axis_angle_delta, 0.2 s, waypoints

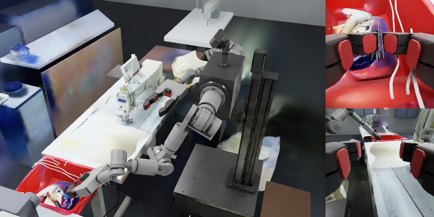R 398 65 266, 26 95 -18, 97 -26 0, 106. L 608 661 88, 74 -14 -66, -17 -98 1, 2. Camera -253 1516 1363, 31 -77 -56, -93 -37 0

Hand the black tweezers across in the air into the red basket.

right position: -0.6 0.1 -0.8; rotation: -0.95 0.21 -0.21 0.3; gripper: 10.6
left position: -0.1 -0.2 -0.2; rotation: 0.78 -0.23 -0.58 0.7; gripper: 0.0
